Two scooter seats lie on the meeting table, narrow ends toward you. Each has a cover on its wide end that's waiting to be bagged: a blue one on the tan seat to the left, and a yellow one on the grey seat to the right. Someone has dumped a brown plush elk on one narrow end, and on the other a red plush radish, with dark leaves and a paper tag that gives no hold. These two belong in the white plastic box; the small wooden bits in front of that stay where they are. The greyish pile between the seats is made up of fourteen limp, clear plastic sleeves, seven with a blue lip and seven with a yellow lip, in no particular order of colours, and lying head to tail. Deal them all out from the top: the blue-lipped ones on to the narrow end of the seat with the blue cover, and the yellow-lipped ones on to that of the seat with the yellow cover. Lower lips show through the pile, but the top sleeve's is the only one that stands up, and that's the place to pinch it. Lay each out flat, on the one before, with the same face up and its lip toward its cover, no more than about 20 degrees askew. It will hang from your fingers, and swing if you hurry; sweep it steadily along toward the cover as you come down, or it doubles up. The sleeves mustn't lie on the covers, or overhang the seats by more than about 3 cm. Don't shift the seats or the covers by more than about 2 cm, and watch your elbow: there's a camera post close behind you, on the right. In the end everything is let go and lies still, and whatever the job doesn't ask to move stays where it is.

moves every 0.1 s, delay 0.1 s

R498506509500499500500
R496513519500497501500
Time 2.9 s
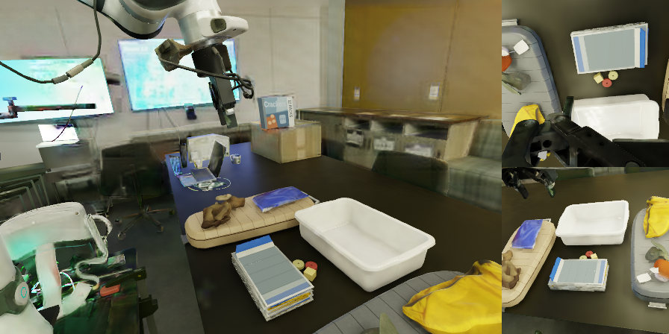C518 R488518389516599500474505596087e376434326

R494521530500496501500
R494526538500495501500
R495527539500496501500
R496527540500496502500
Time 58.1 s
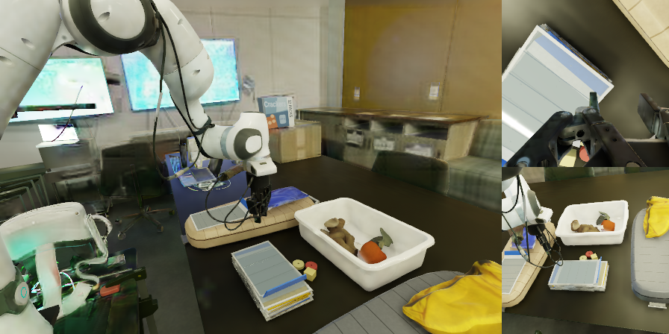C518 R502602436501600499542500591045e441465365

R506497452500477501500
R507497452501478501500
R507498452501478501500
R507498452501478501500
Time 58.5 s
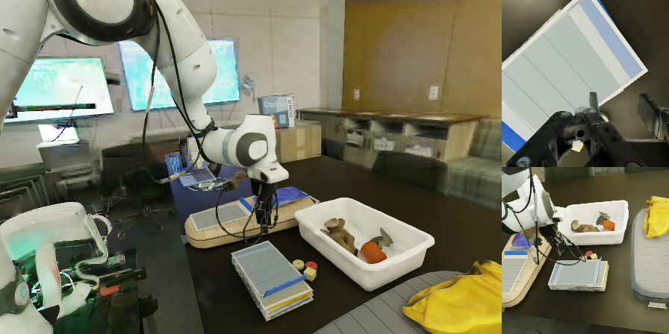C518 R506603422500600499524501597045e443462358

R507498452500478501500
R507498453500478500500
R508498453500478500500
R508498454501478500500
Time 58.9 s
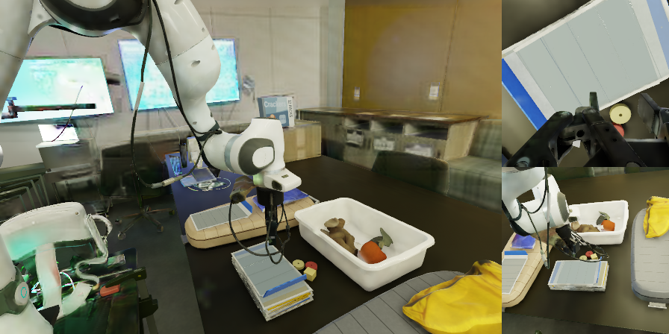C518 R510604408500600499505501600045e444460351

R508499454501478501500
R508500454501478501500
R509505455500478500500
R509510457500478500500
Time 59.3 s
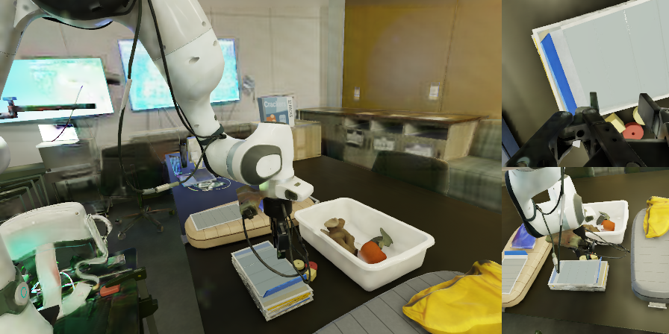C518 R514605394499600499485500599045e446459344

R504508471501483500500
R503515480501484500500
R502520487501485500500
R502524490501485501500
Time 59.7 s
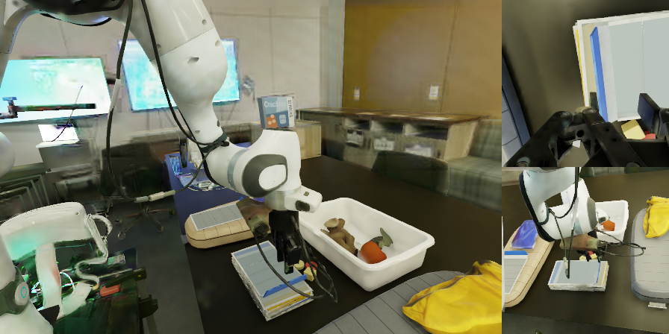C518 R515608383500600499470501596045e448459339

R503520493501489501500
R504519495501492500500
R506517498501494500500
R507517499500494500500
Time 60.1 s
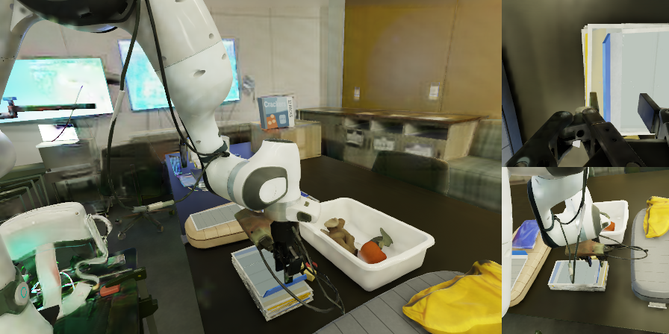C518 R514613382499600500463500593045e450462338

R508516499500495500500
R509515499500495500500
R510515499500495499500
R510514499500495499500
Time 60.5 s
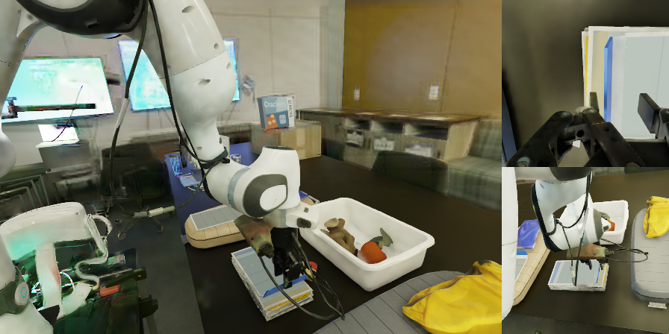C518 R514617382499600500461500592045e452464338

R509514499500496499500
R509511500500496499500
R509508500500496499500
R509506500499496499500
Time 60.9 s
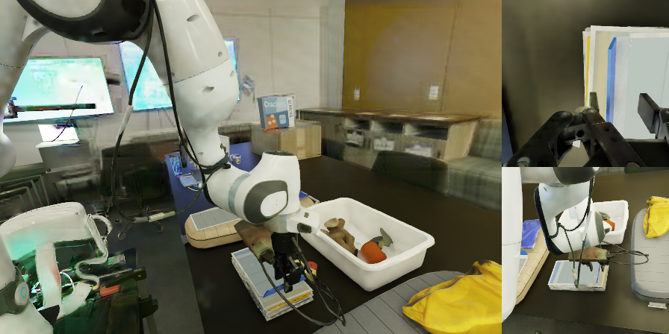C518 R514619381499600501460499592045e453466338

R509504500499497500500
R509504500499497500500
R509504499499497500500
R507504498
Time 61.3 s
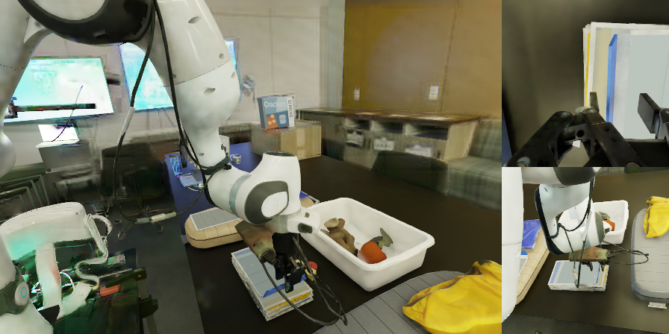C518 R515620382500600501459499591045e454467338

R504504499
R501502499
hold
R498499499
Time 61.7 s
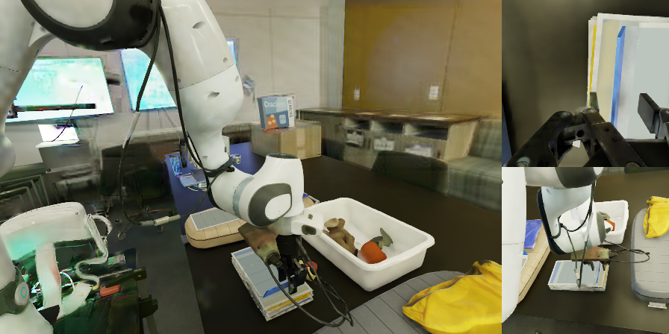C518 R516621382500600500457500590045e455468339

R498498499
R499498499
R499498499
R499498499
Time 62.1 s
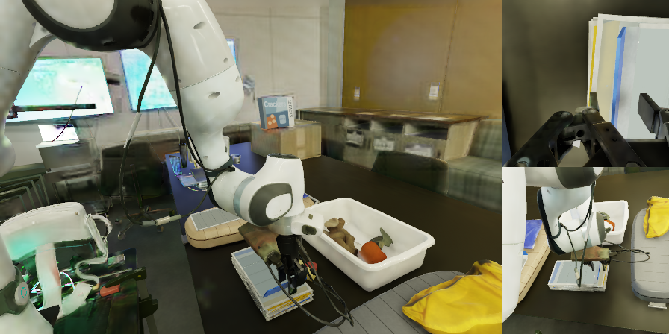C518 R516621382499600500457500590045e455468339

R499498500
R499498500
R499498500
R499498500500500500460
R499499500500500500460
R499499500500500500460
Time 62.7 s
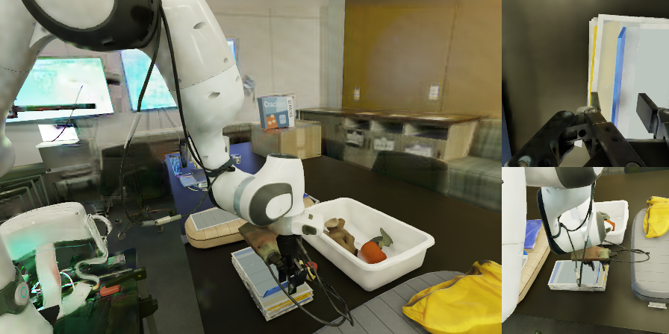C518 R516621381499600500457500590037e455468339

R499500500500500500468
R499499500500500500477
R499499500500500500487
R499492500
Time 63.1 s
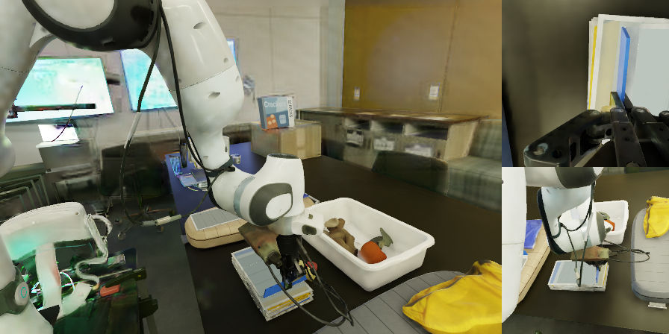C518 R516621381499600500457500590004e455468339

R499486500
R499469500
R498455500
R496440499
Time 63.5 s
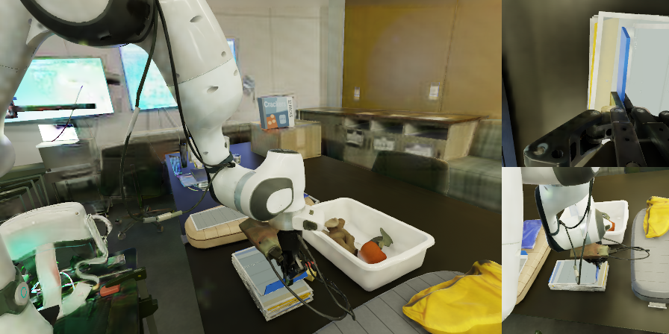C518 R517617382500600499457501590004e453466339

R494430496
R493424494
R491423493
R491427493
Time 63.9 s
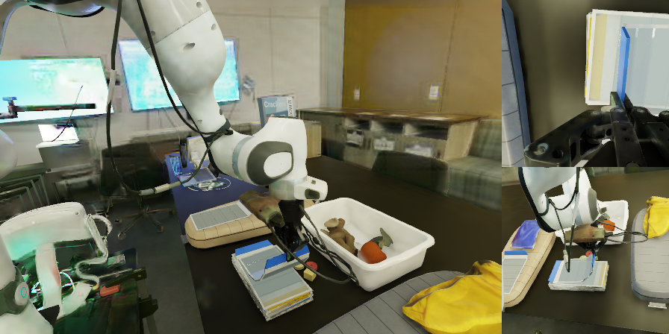C518 R518598383499600499457501590004e444456336

R491432493
R491454493
R492475494
R493492495
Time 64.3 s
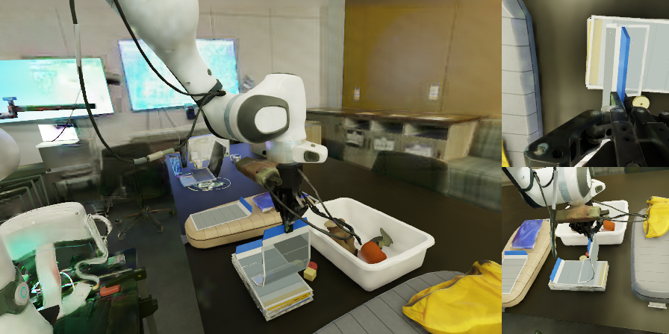C518 R518579382500600499457501590004e433447335

R495501496
R496502497
R498501498
hold
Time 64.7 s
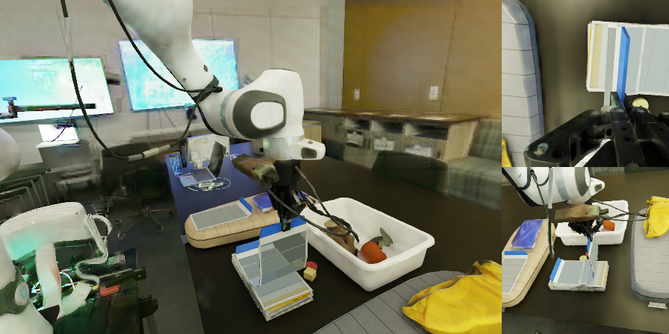C518 R516578381499600498457501590004e432445334

hold
R501499502
R501499502
R501499502
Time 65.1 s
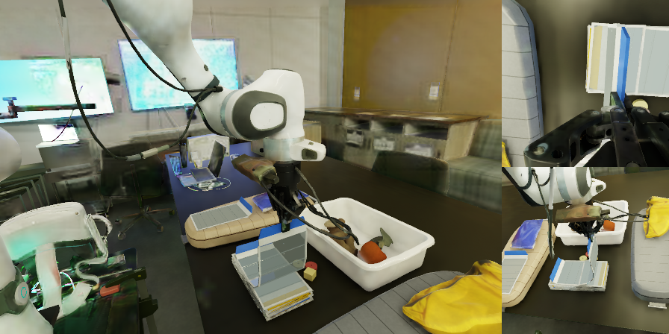C518 R516578381498600499457500590004e432445334

R502499501
hold
hold
hold
